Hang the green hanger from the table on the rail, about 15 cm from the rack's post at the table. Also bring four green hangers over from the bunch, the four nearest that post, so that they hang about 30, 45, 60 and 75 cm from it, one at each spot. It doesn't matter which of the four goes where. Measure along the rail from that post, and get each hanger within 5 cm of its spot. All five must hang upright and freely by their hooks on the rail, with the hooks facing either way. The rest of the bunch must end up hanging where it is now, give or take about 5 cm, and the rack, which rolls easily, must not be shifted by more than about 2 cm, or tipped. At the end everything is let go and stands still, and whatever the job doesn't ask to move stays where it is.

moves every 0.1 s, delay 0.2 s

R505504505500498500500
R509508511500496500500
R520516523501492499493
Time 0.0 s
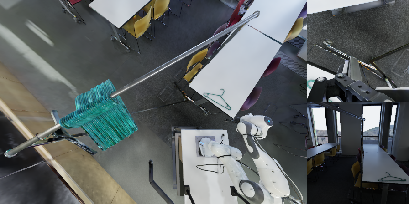C580 R699764248492600497402493519087e662667141

R530523535501488499493
R543532548500484498488
R554539557499480497494
R561545564498478497488
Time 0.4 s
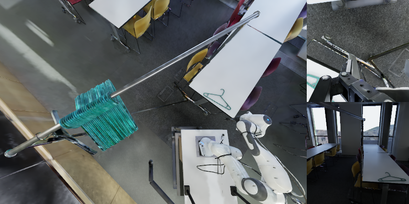C580 R702768254492600499401492512079e665664148

R565548568498477496493
R565549571498477496487
R565550572499477496493
R565550573499477496488
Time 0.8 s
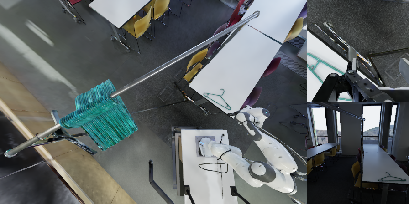C580 R717779270494600499401494491065e674658174

R566550573499476496494
R566549573500476496488
R566548572500477496493
R559544565500479497490
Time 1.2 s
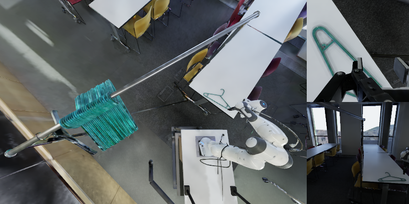C580 R730791286496600499404495471053e677661204

R552539558501482498500
R540529546501486499495
R530520537502489500500
R518509525502493500500
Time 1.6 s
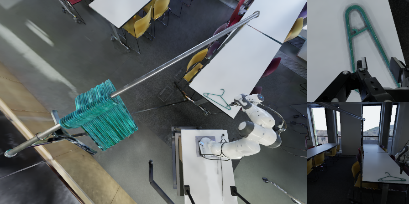C580 R748806304500600498413499450041e682675229

R509502517502496501500
R504497511501498502500
R501496508
R501496506
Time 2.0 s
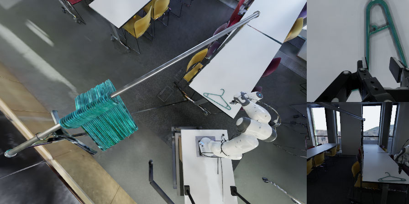C580 R754810310502600498417501445040e685682236

R500497505
R501498504
R501499502
hold
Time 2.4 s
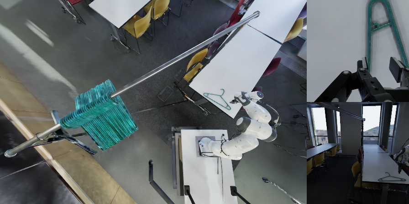C580 R754809312501600498417500444040e686682236

hold
hold
hold
hold
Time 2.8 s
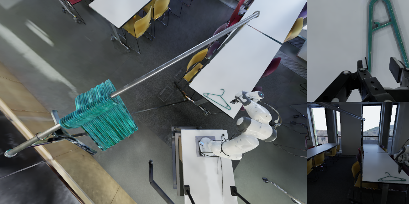C580 R754809312500600499417499444040e687682236

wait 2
R500508500
R500517500
R501534501500500499494
R503549502501500499494
R506555504501500498493
R507556504
R508543505502499497500
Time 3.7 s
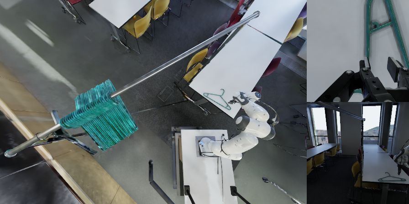C580 R753818311498600498417497444033e688686239

R508531506502499497500
R507515507502499498500
R506505507503500498500
R506499506503500498500
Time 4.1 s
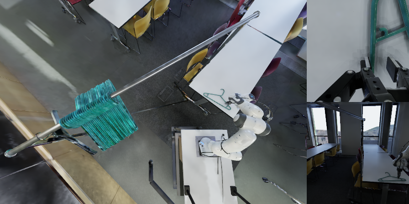C580 R753832311498600497417497444031e691693244

R505498505503500498500
R504499503502500498468
R503500502502500498468
R503500501502500498471
